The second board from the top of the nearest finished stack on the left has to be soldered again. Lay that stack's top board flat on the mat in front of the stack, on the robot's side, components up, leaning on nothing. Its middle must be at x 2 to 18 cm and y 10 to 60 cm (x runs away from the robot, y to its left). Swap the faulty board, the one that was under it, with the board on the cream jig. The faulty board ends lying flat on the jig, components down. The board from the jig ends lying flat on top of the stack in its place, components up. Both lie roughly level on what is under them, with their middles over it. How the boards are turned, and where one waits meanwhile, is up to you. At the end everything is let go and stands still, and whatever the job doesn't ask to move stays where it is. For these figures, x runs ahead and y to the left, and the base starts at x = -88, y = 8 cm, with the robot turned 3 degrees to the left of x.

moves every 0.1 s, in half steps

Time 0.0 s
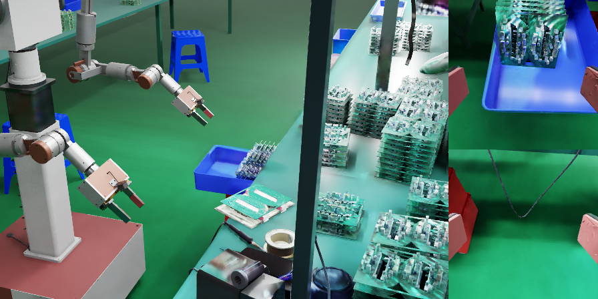C525 R437713601570567477471498404084e304677637 L486725811573565480473501404085e352679854 E500539

R497500511496496499500 L497496490503504497500
R499488523488492495500 L492488475508506491500
R492488549477486495500 L488480456516512484500
R487486567468480493500 L485472438523516478500
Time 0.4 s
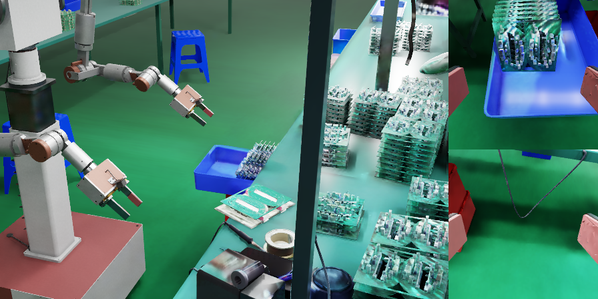C525 R435714608573563475477488403084e299678640 L485722806577561481468512406085e350680850 E500539

R481488588460474492500 L481466424529518472500
R479490599455472489500 L476462415535520470500
R478490605451474490500 L474462412539520469500e464498446
R477488606451476492500 L476460411539518469500e473498454
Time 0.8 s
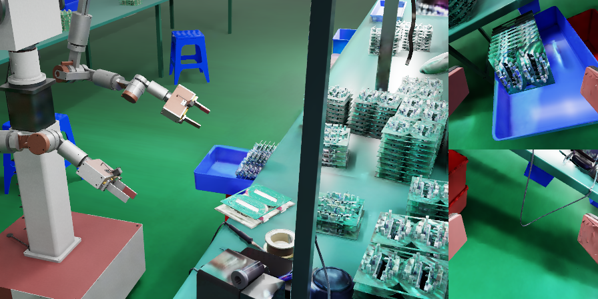C525 R430714628581550470494457410084e286679651 L481715790586548485461543419085e342680839 E500539

R477488608450478493500 L476458411543516470500
R478488603448480493500 L476458411543514470500
R477488608448480493500 L476458411543512470500e511500480
R477488608448482493500 L476458411545512471500e536504501
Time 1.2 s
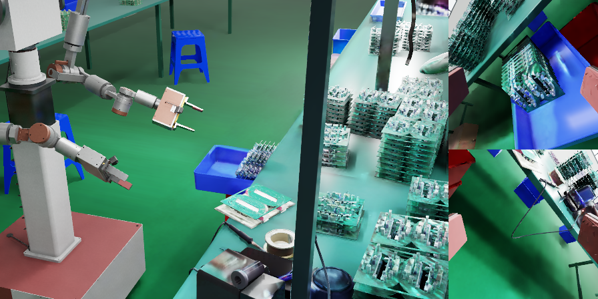C525 R424712649588534467503426433084e276678671 L476709772593534489466574442085e341679831 E500539

R476488606448486493500 L480456414547510471500
R477486608448488495500 L479454412547506471500
R474488619438488496500e485504492 L478452410548504472500e553496462
R475478629427486496500e495522445 L478452410548502472500e563494461
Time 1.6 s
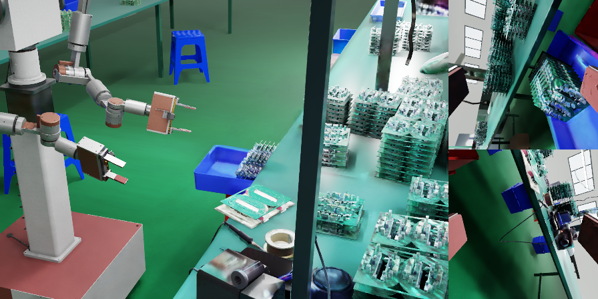C525 R418714671590521463507407464084e272673688 L472701754598518494481595476085e350679825 E500539

R480470603437490493500 L482456422543500476500
R485480578456494493500 L482458430536500480500
R493484552471498494500 L486466448522500485500e540488467
R499484536480498496500 L491476463515498489500e543492482
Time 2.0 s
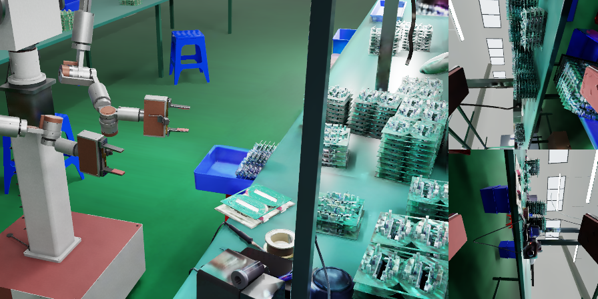C525 R414713685592509462506401492084e274675685 L469695743600507497493600498085e358677817 E500539

R503484518491498497500e512504492 L494484481506500494500
R506486506e507504489 L497488490
R506488500 L496492493
R504488501 L496490493
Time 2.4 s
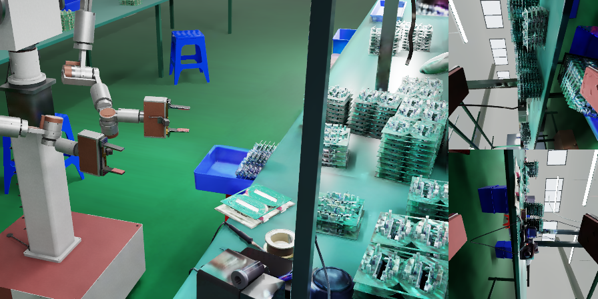C525 R414713688592507462506400496084e276675684 L469695741600505498495600502085e361676817 E500539

R504488501 L496490493
R506488500 L496492493
R504492499 L497494497
R502496499 L497496499
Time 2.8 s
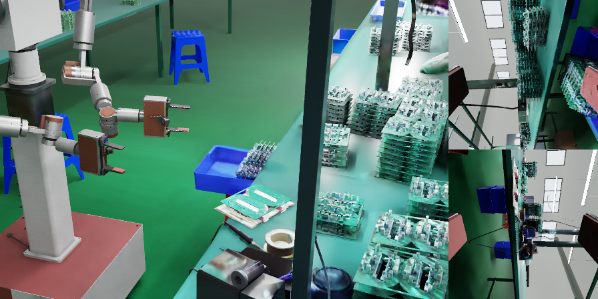C525 R414712688593506463505400496084e276675684 L469695741600505498495600502085e361676816 E500539

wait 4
B505501499
B510502499
B514504498
B517505498
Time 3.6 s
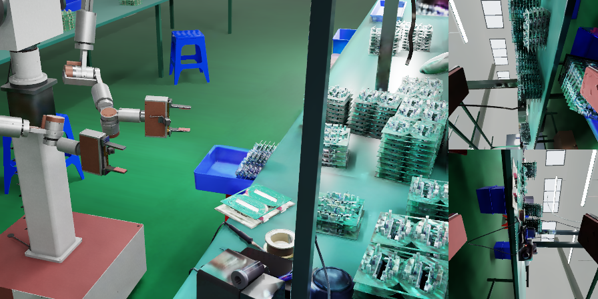C525 R415712687593506463505400496084e277675684 L470694741600505498495600502085e362676816 E500539

B519506498
B519506498
B519507498
B519507498
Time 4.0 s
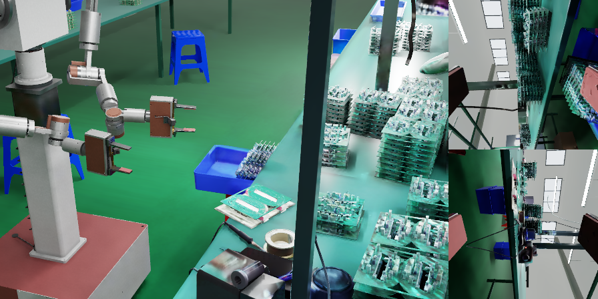C525 R421712687592506462505400496084e282675683 L476694740600505497495600502085e368676816 E500539

B519507498
B519507498
B520506498
B520506498
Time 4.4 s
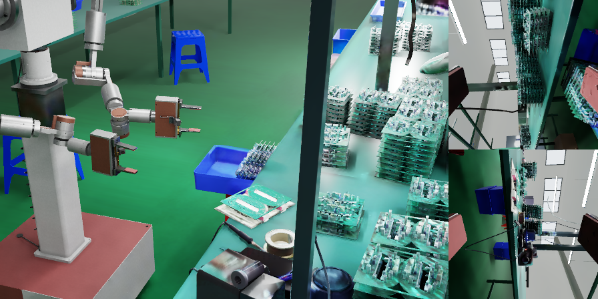C525 R425712686592506462505400496084e287675683 L480694740600505497495600502085e372676815 E500539

B520506497
B519507497
B519507498
B519507498
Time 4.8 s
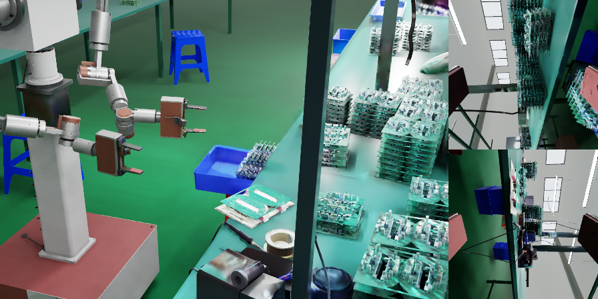C525 R430712686592506462505400496084e292675683 L486694739600505497495600502085e378676815 E500539

B519507498
B520507497
B520507497
B520507498
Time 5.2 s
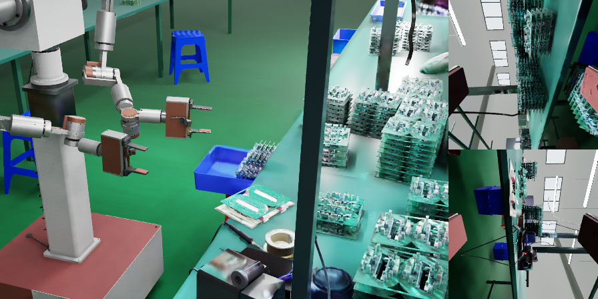C525 R435712685592506461505400496084e297675683 L491694738600505496495600502085e384676815 E500539

B519507498
B519507498
B519506498
B519506497
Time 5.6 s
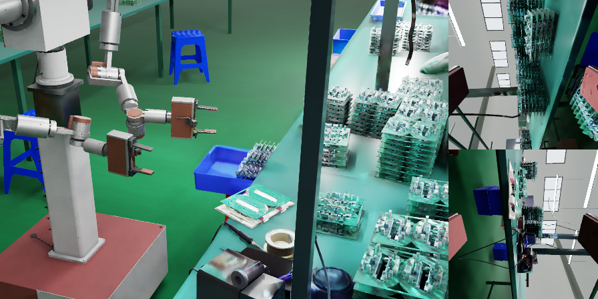C525 R440712684592506461505400496084e302675683 L496694737600505496495600502085e389676814 E500539

B519506497
B519507498
B519507498
B519507498
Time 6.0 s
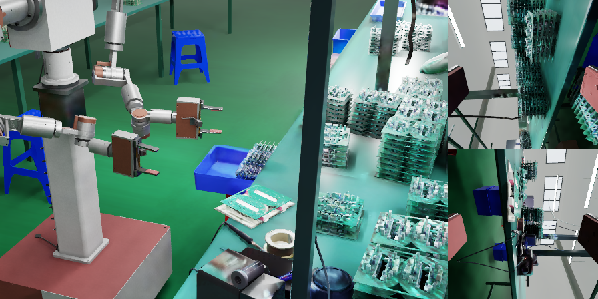C525 R445712684592506461505400496084e306675683 L501694736600505496495600502085e394676814 E500539

B520507498
B520507497
B520507497
B519507497
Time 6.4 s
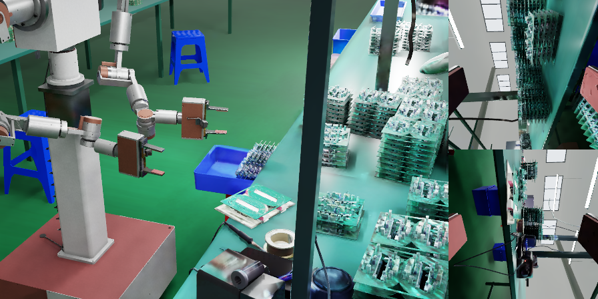C525 R450712683592506460505400496084e311675683 L506694735600505495495600502085e400676813 E500539

B519507498
B519506498
B519506498
B519506498
